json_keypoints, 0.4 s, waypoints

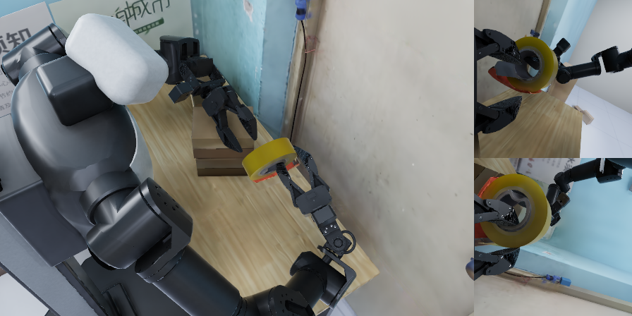R 434 -100 273, 11 97 22, 93 -18 33, 37. L 372 -8 250, 3 -94 -35, -46 30 -83, 60. Camera -31 -591 1217, 30 48 -82, 84 -54 0
{"right": {"points": [420.5, -216.0, 246.0, 407.1, -94.6, 263.4, 460.2, -104.9, 282.1]}, "left": {"points": [369.0, 104.3, 291.7, 353.5, 3.7, 216.5, 390.8, -20.1, 283.6]}}

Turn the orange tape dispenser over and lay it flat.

{"right": {"points": [422.4, -216.4, 250.7, 417.6, -96.8, 272.2, 454.3, -104.3, 285.5]}, "left": {"points": [359.2, 49.7, 267.1, 358.3, -49.7, 189.0, 389.8, -72.7, 258.5]}}
